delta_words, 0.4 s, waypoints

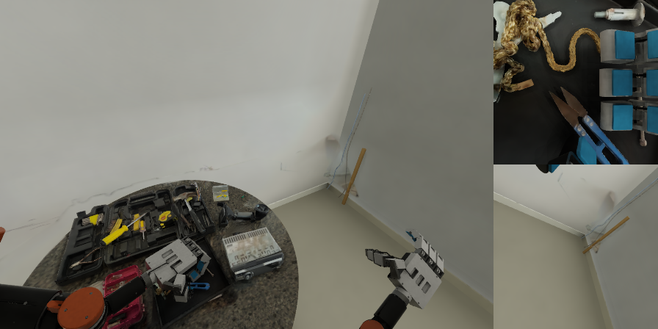R 508 674 437, -11 71 70, -99 -3 -12, 142, tips -101 -34 150, -164 -200 127, -135 -219 125, -105 -237 123. L -178 706 345, -6 100 -1, 19 2 98, 13, tips -99 70 132, -87 95 122, -59 108 117, -32 120 108. Base. Camera 719, 0 55 83, 100 0 0

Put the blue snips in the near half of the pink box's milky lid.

R tipaway 0t500500500i500500500m500500500r500500500 L left 3 up 33 near 2 open 1i500499499m500500500r500500500
